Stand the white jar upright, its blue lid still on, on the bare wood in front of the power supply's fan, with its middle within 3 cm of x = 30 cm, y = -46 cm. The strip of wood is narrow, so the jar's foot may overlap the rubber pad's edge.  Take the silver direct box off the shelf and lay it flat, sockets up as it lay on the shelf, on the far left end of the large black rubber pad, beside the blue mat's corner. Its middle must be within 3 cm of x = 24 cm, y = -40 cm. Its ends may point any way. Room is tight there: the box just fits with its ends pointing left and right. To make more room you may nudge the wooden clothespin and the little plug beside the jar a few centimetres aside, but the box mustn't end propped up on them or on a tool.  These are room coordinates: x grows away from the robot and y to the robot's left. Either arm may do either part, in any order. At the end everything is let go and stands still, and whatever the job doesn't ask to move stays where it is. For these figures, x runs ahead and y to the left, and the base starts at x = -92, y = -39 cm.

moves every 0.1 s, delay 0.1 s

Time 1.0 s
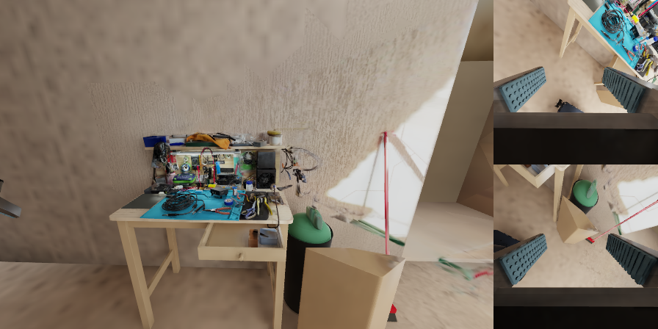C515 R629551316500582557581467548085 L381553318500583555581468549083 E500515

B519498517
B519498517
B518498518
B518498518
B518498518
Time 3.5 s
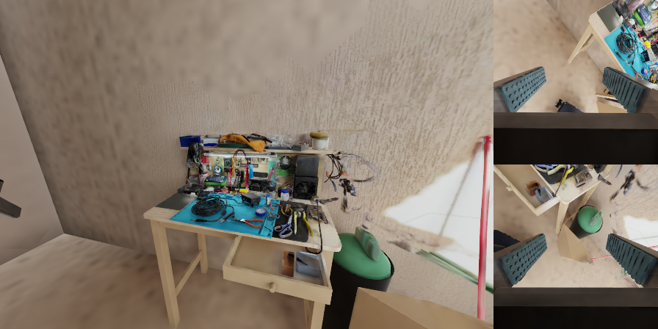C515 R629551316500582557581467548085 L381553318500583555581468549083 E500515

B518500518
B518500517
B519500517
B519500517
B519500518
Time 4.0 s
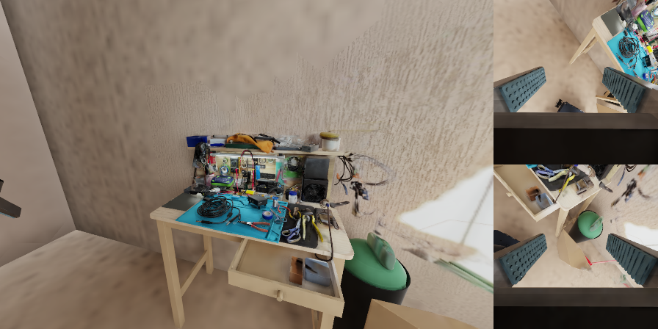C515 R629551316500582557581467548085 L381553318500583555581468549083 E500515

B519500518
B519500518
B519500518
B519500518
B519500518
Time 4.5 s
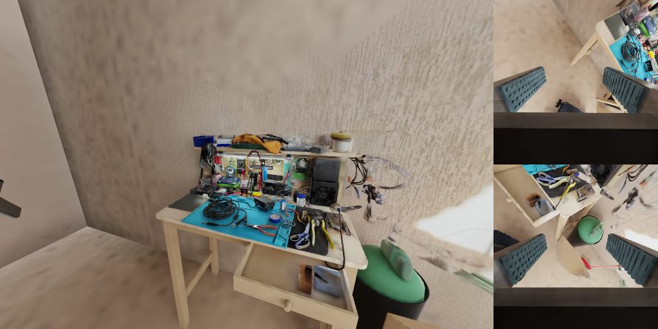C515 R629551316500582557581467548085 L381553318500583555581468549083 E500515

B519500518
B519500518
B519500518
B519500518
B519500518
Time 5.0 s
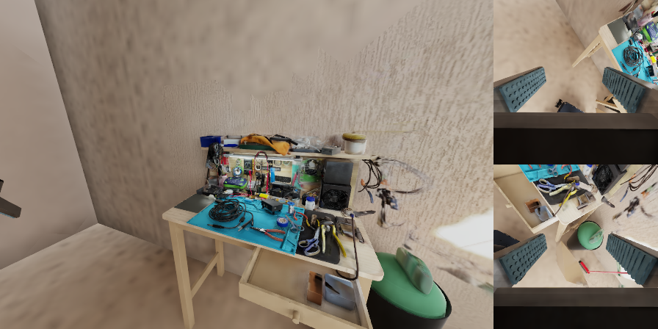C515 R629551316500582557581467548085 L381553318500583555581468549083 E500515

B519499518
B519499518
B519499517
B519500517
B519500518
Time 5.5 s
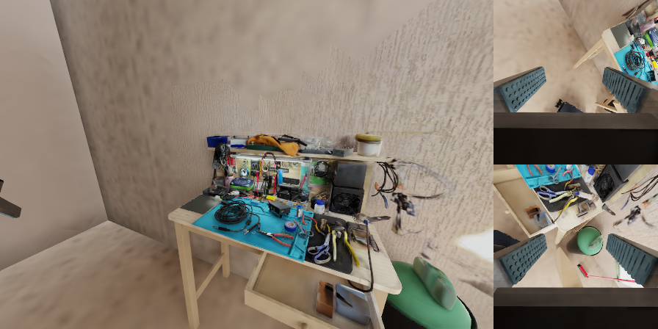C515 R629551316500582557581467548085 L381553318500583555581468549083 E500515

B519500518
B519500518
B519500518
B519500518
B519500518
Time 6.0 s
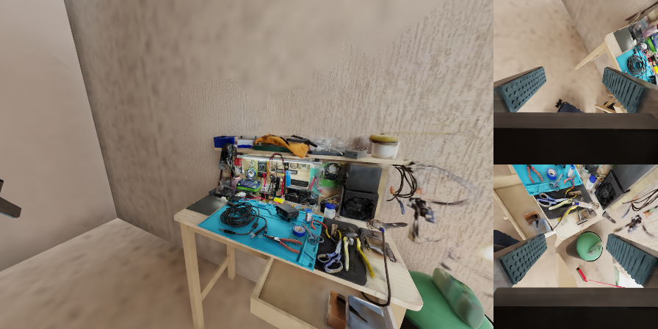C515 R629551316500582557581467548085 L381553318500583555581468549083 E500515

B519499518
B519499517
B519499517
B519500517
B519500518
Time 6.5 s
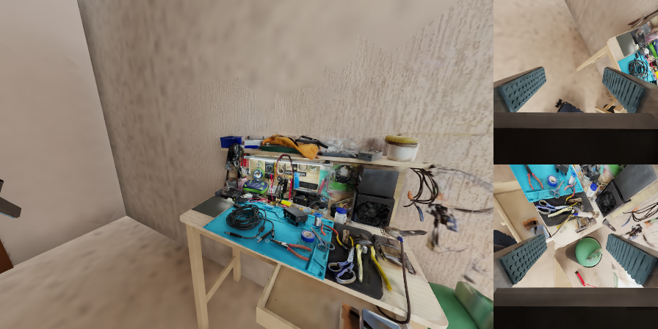C515 R629551316500582557581467548085 L381553318500583555581468549083 E500515

B519500518
B519500518
B519500518
B520500518
B520499518
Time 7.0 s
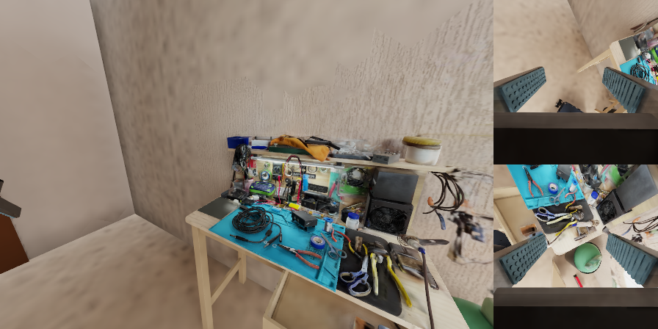C515 R629551316500582557581467548085 L381553318500583555581468549083 E500515

B520499518
B519499518
B519500517
B519500517
B519500518
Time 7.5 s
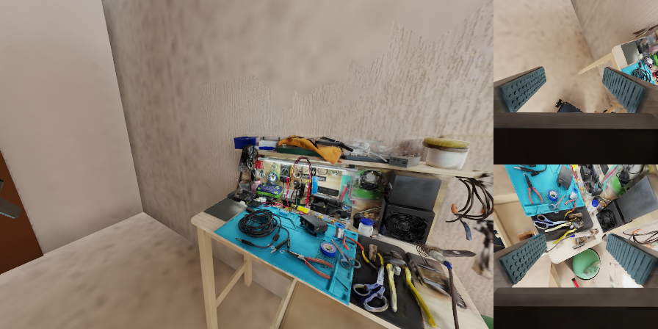C515 R629551316500582557581467548085 L381553318500583555581468549083 E500515

B519499518
B519499518
B519499518
B519500518
B519500518
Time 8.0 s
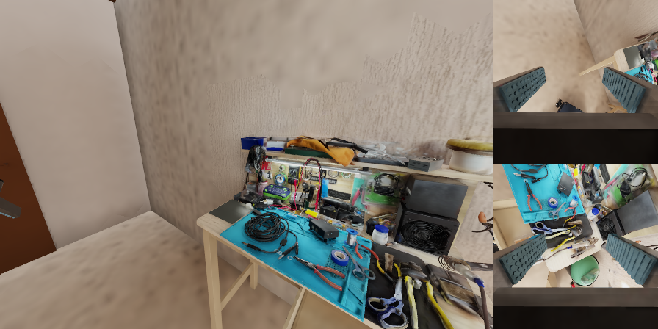C515 R629551316500582557581467548085 L381553318500583555581468549083 E500515

B519500518
B519499518
B520499517
B515499513
B510500508
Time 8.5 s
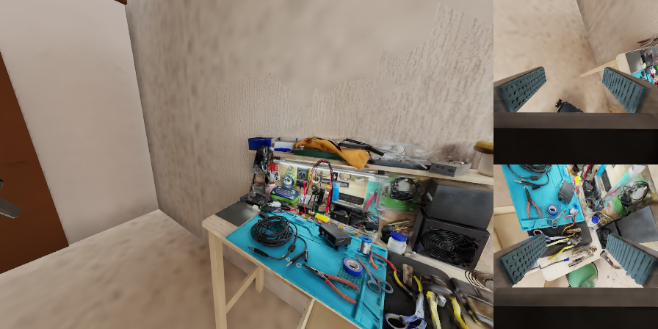C515 R629551316500582557581467548085 L381553318500583555581468549083 E500515

hold
hold
hold
hold
hold
E257534
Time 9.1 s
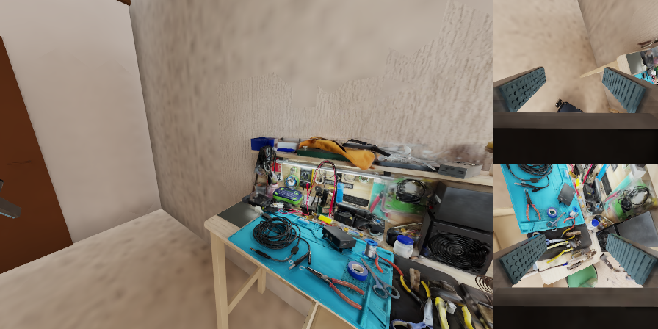C515 R629551316500582557581467548085 L381553318500583555581468549083 E495516

E257534
E301513
E370501
E442500
E488500
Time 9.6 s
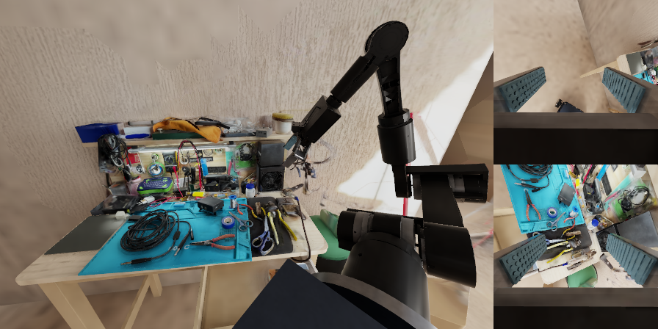C522 R533550380458582539520467592085 L363551200459583537519468593083 E454522

hold
hold
R498497506499505501500
R496495511499509502500
R491492521498518503500
R488489530497526504500
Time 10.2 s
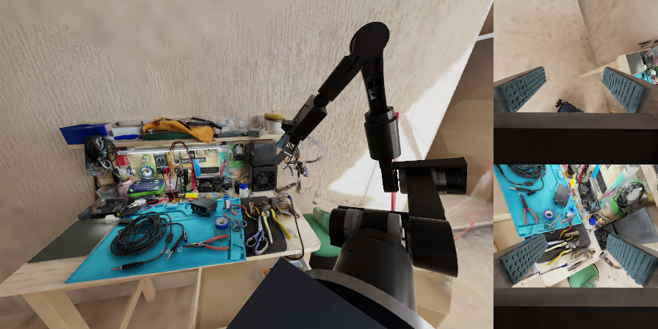C522 R529549384459581541529469590085 L364551197458583536517468593083 E452522

R487488533497528504500
R487487533496530505500
R486487533496531505500
R486488532496531505500
R487488532496531505500
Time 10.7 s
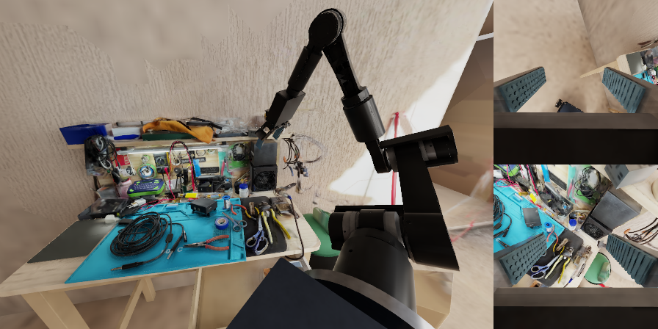C522 R522542402478582553577481561085 L364551197458583536517468593083 E452522

R487488532496531504500
R486488531496530504500
R485488532496531505500
R486488531496530505500
R486488531496529504500
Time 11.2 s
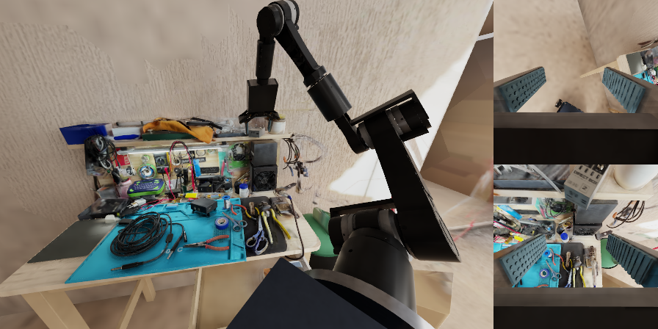C522 R516535420500585553599494509085 L364551197458583536517468593083 E451522

R487490527497525503500
R487491520498519503500
R492495511499511502500
R495497505499507501500
R497497506499506501500
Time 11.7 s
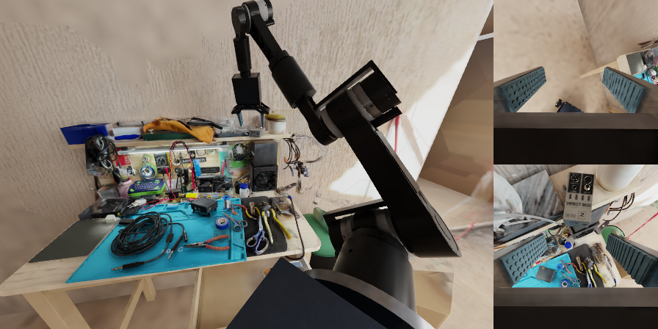C522 R511531430513588546596499473085 L365552196458583536517468593083 E451522

R498497504500504500500
R499498501
L500503500
L500503500
L500502500
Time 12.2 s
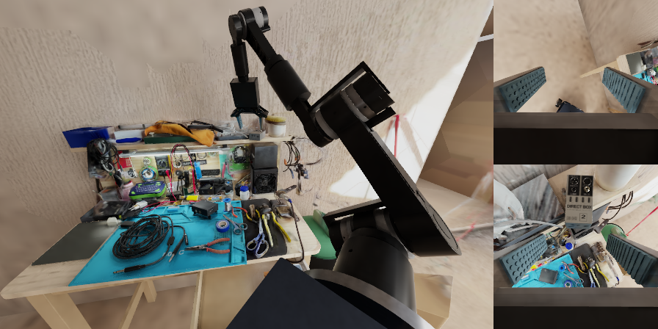C522 R510534432515588545595500469085 L365555196459583537517467593083 E451522

hold
hold
hold
hold
R502500505500500500494
R504501510499501500494
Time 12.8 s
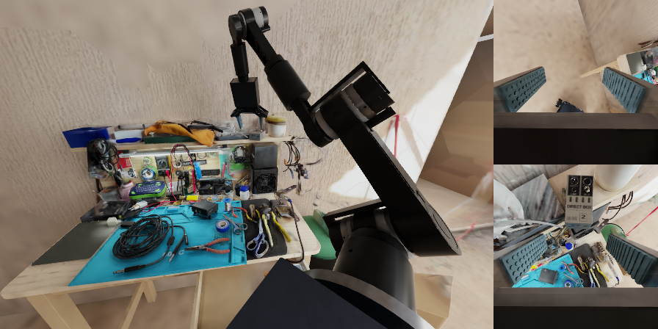C522 R511534432515588545595500469085 L365555196459583537517467593083 E451522

R508503517499502500486
R511505523500503500490
R508509519500502500492
R506512514
R505513510 L500502500
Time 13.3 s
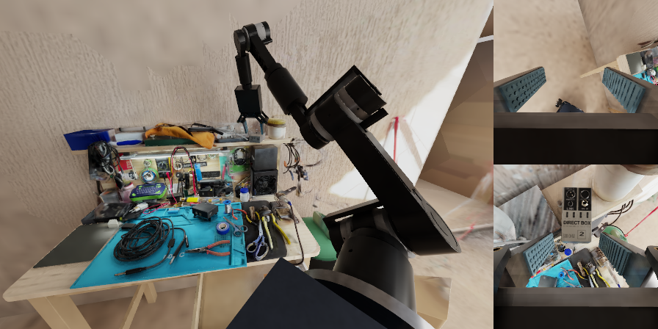C522 R514540441516588544594500466069 L365557196459583537517467593083 E451522

R505514507 L500502500
R502509504499501500463
R502505503499501500463
R500501501500500500474
R500500500500500500480
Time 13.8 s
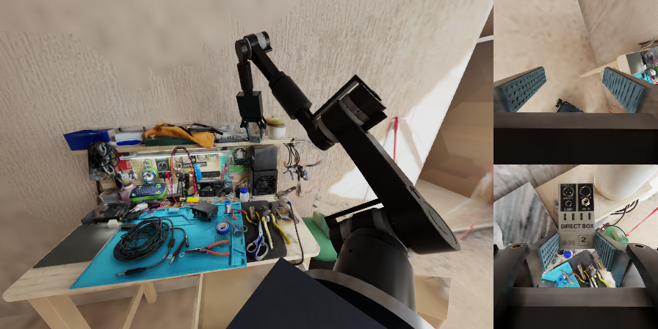C522 R516545444517588544594499465053 L365558196459583537517467593083 E451522

R500500500500500500480
R500500500500500500480
R500497499
R499493497
R497491484500499500490
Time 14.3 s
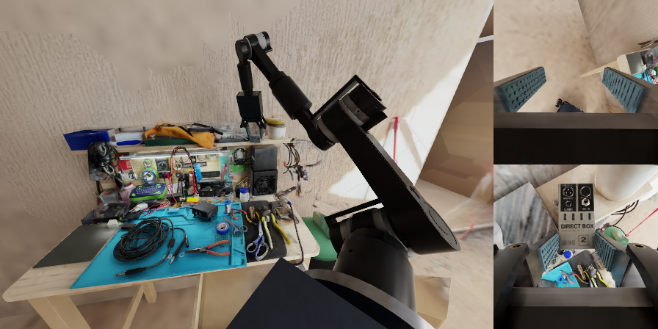C522 R515544444517589543594499466053 L365558196459583537517467593083 E451522

R496490472500498500490
R497496461500496501490
R497500454500495501490
R502509462500490500490
R504515473500486500490
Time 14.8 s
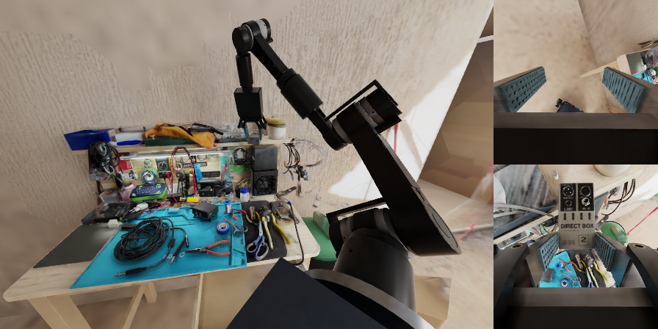C522 R513543426513588545596500473053 L365558196459583537517467593083 E451522

R508525485500481500490
R511531495500477500490
R513535501499474501490
R513537503499473501490
R514537503500474501490
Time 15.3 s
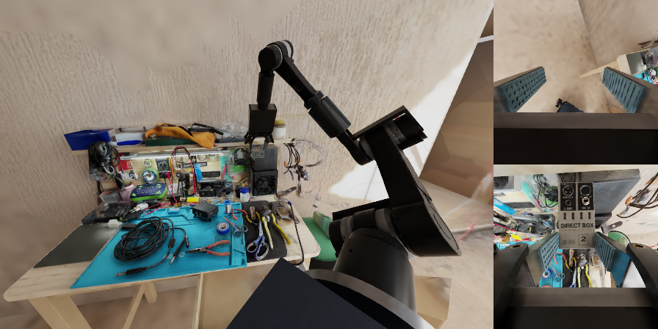C522 R516556420496588546599499510053 L365558196459583537517467593083 E452522

R513537502500474501490
R512536502499475501490
R510534503499475501490
R507532504499475501490
R504530504499475501490
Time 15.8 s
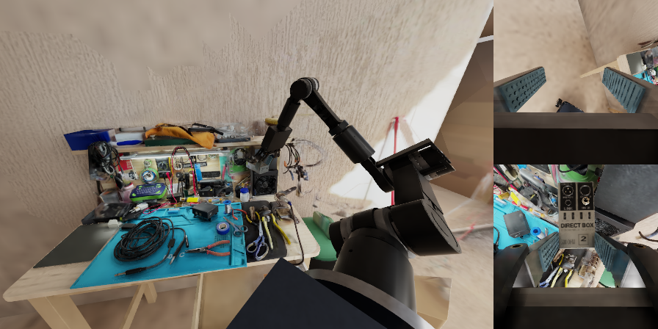C522 R522576422472588537579499562053 L365558196459583537517467593083 E452522

R501527504499474500490
R500525504499475500490
R498525504499474501490
R497524504499474501490
R497524504499474500490
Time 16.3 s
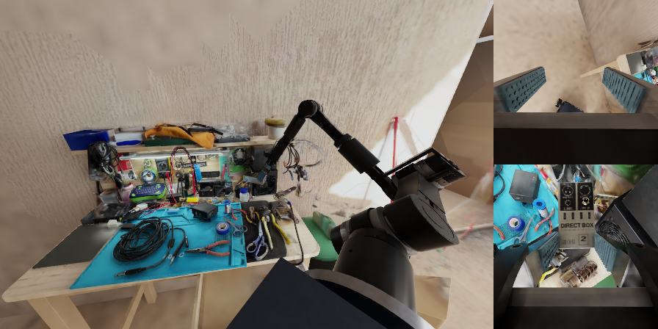C522 R522591424457589518537499593053 L365558196459583537517467593083 E452522

R497524504499474500490
R496524503499475500490
R496524503499477500490
R497526503499484500490
R498529502499490500490
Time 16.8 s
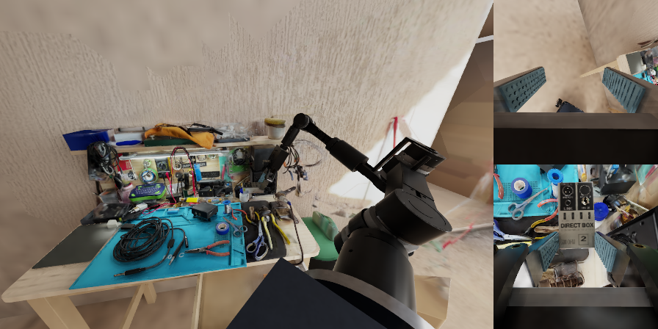C522 R521604426454589497492499600053 L365558196459583537517467593083 E452522

R499528502499495500490
R500526502
R500517500
R500509500
R500503500
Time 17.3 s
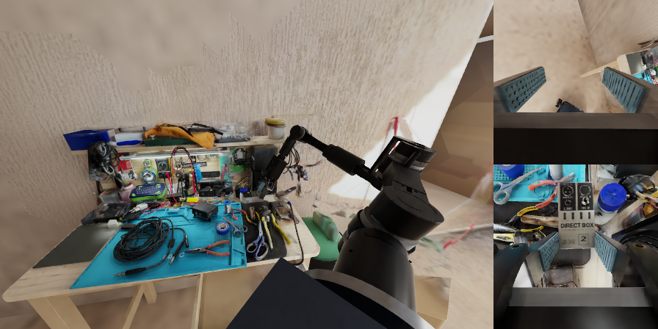C522 R520616427455589493486501599053 L365558196459583537517467593083 E452522

hold
hold
hold
R500502501501499501490
R500506502
R500511502
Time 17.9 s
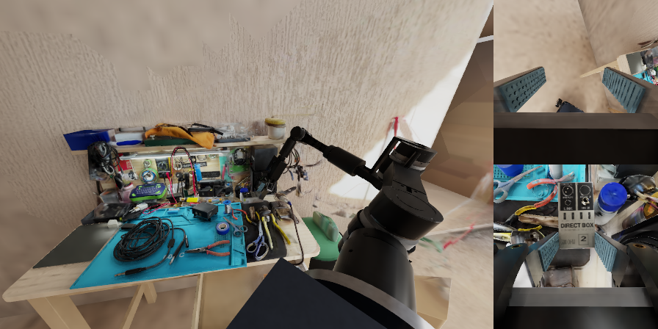C522 R520617427454588493485499599053 L365558196459583537517467593083 E452522

R500516501
R500515500
R500511500
R500506499500499500514
R500502500500499500511
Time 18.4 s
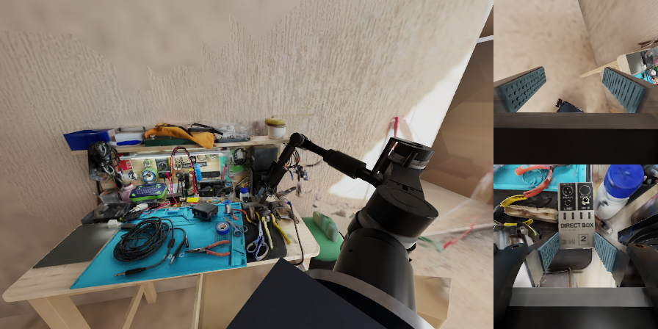C522 R520624427454588493484499599053 L365558196459583537517467593083 E452522

R500501500500500500510
hold
hold
hold
R502492500
R503486500
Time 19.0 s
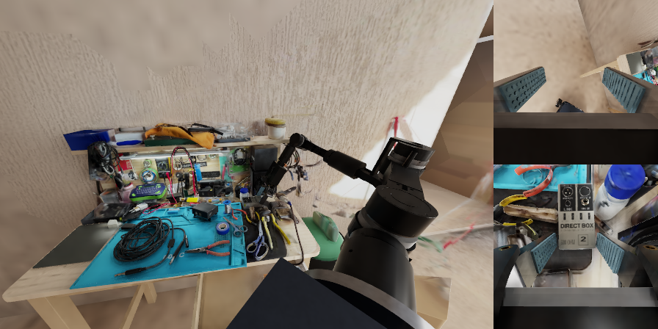C522 R520624427454588493484499599061 L365558196459583537517467593083 E452522

R501477499500503500500
R501470499500506500500
R495473499500516500500
R489480498500526500500
R487484499501530500500
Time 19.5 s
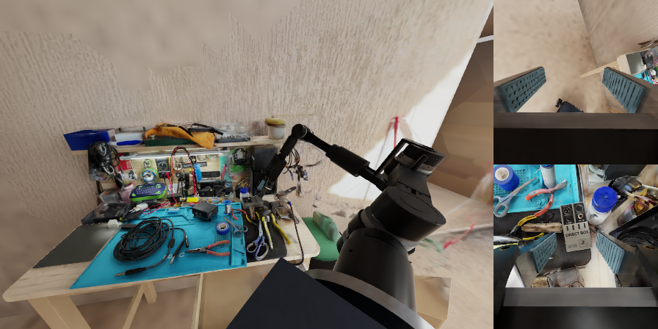C522 R519613426454589501503501600061 L365558196459583537517467593083 E452522

R486485499501532500500
R486487500501532500500
R486490501501531500500
R485493503501532499505
R485496504501532499505
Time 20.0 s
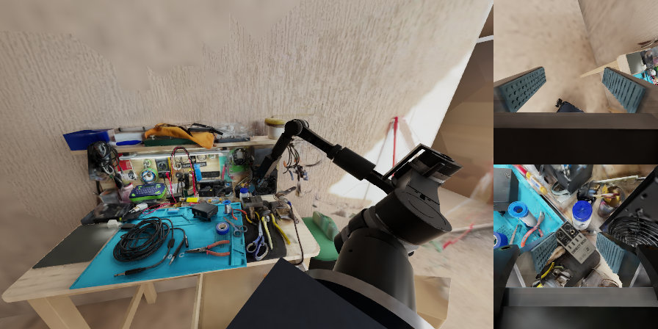C522 R512607427463589528562501578061 L365558196459583537517467593083 E452522

R485499505502531499508
R485501506501532499507
R487502505501528499508
R488501505501525498506
R492501504500517499505
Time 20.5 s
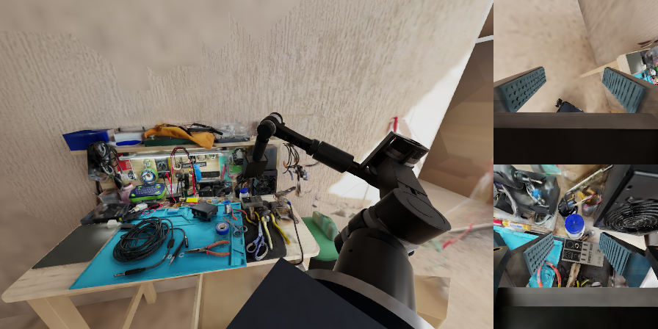C522 R505606430485588545595501530069 L365558196459583537517467593083 E452522

R494501501500509499500
R498500501500505500500
hold
hold
hold
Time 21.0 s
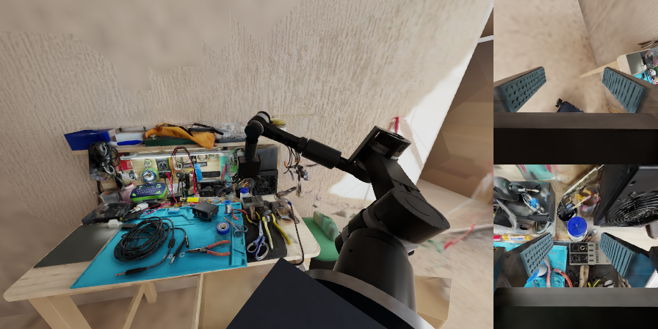C522 R502606430492588546598500518071 L365558196459583537517467593083 E452522

R500504502
R500508504
R500518508
R500525512500499499500
R500527513
R498525512
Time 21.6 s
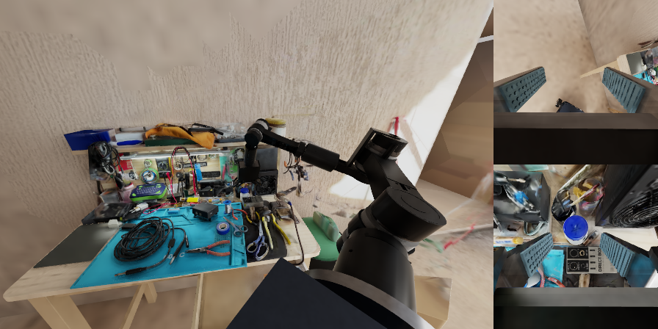C522 R502615434492588546598499518071 L365558196459583537517467593083 E452522

R498521510
R499516508
R500508504500500500460
R500502501500500500460
R500500500500500500466
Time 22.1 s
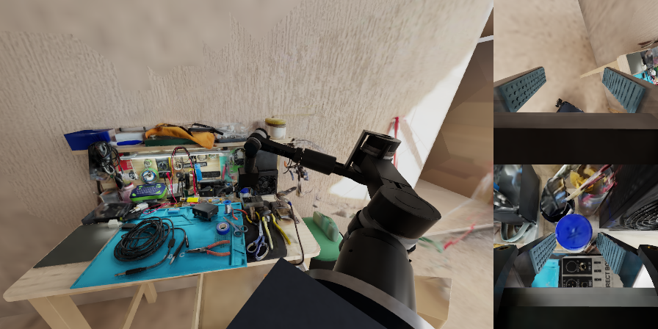C522 R502623438492588546598499518056 L365558196459583537517467593083 E452522

R500500500500500500480
R500500500500500500480
R500499500500500500480
R501498500
R502498499
R504491499
R507485500
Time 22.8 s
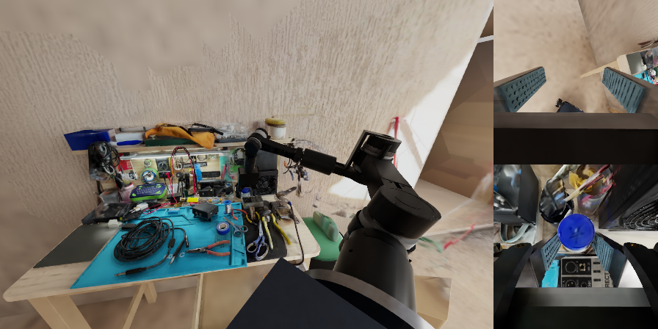C522 R503623438492588546598499518049 L365558196459583537517467593083 E452522

R508475501
R507467501
R516474496
R527482493501499501490
R539492499500497501490
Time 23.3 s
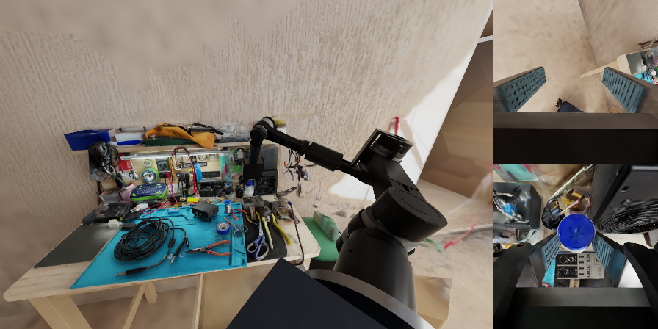C522 R509611437492588546598499518049 L365558196459583537517467593083 E452522

R546498507500495500490
R542504509500496500490
R534508508500497501490
R520515507
R509521505
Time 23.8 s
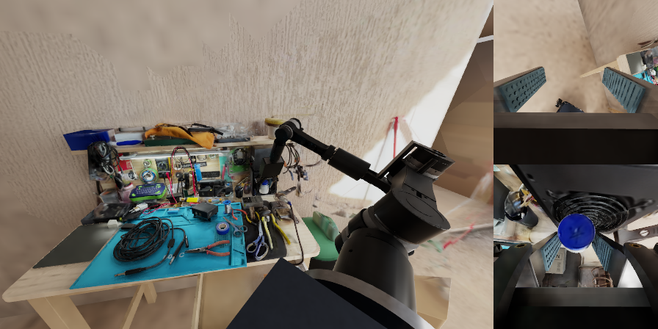C522 R529612440489588546597499526049 L365558196459583537517467593083 E452522

R503515502
R502507501
R501502501
hold
hold
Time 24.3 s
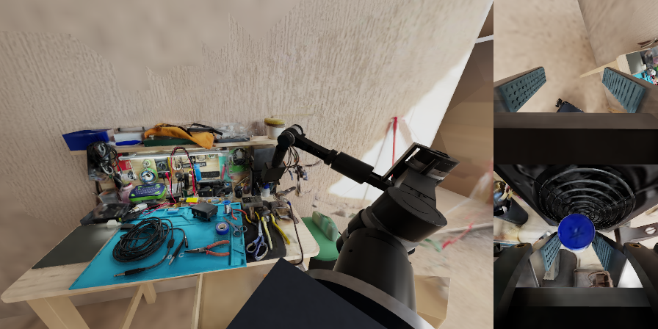C522 R530618441488588546597500526049 L365558196459583537517467593083 E452522

hold
R499502500
R499505500
R500509500
R500512500
R500510500
R500507500
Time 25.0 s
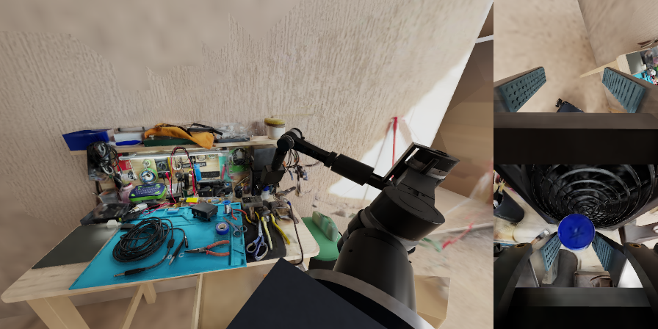C522 R530622441488588546597500526049 L365558196459583537517467593083 E452522

R500503500500500500514
R500501500500500500514
R500500500500500500513
R500499500500500500506
hold
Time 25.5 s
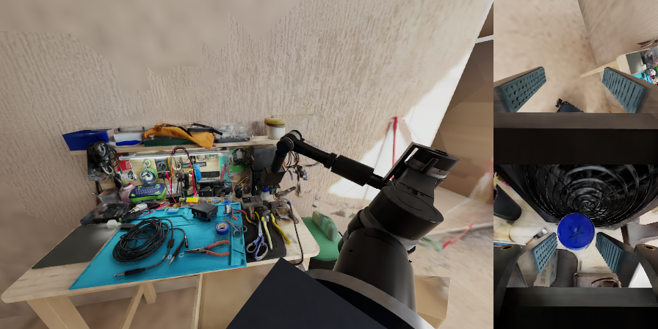C522 R530623441488588546597500526060 L365558196459583537517467593083 E452522

hold
R501493497
R502486494
R501475489
R500466485
R493459480500500500512
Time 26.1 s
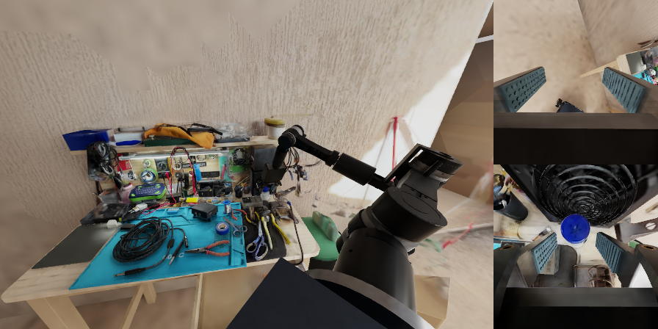C522 R531616438488588546597499526060 L365558196459583537517467593083 E452522

R487455477500500500512
R483456477501500500518
R483458478501500500513
R487470484500499500512
R492481491500499500507
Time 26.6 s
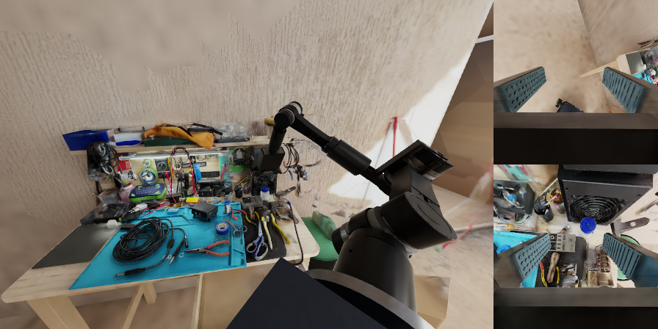C522 R524595426489588546597499526078 L365558196459583537517467593083 E452522

R496492496
R498497499
hold
hold
hold
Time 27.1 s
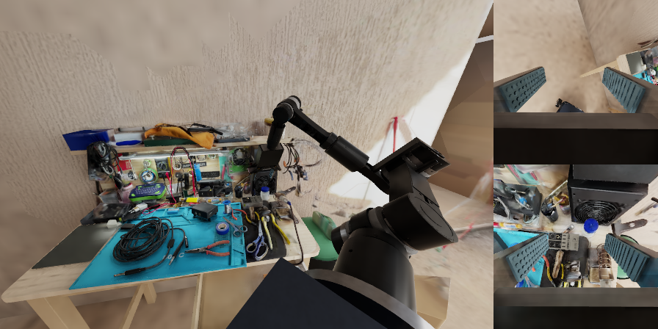C522 R522592425488588546597499526081 L365558196459583537517467593083 E452522

hold
hold
hold
hold
hold
